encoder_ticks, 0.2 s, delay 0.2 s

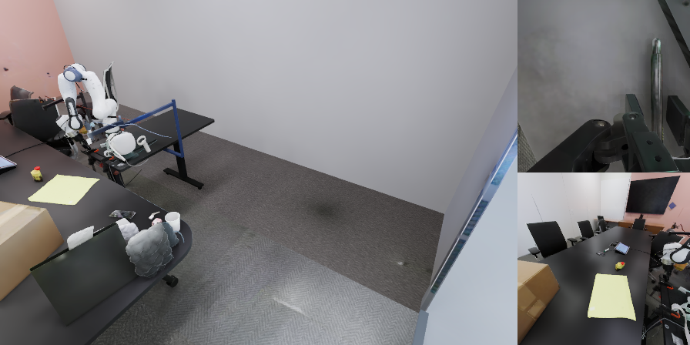R joints -59 9 13 -165 -19 153 -4, 162 -173 15, -34 15 -93, 39 92 1, 26. Camera 1096 2337 1281, -67 -48 -56, -58 81 0
1376,2154,2198,174,1836,3786,1999,26

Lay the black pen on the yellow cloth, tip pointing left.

1376,2148,2201,171,1840,3785,1998,15
